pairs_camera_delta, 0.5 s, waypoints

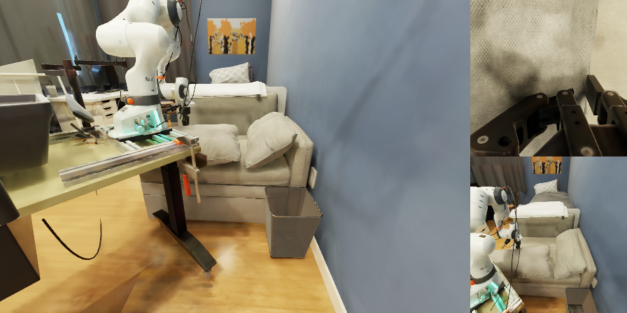R -349 -192 1347, -1 92 40, -4 -40 92, 21. Camera 991, 0 -92 -40

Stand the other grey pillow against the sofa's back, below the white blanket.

position x=+1 y=-61 z=-29 rotation rx=+7.9 ry=+3.0 rz=+1.1 grip=-20
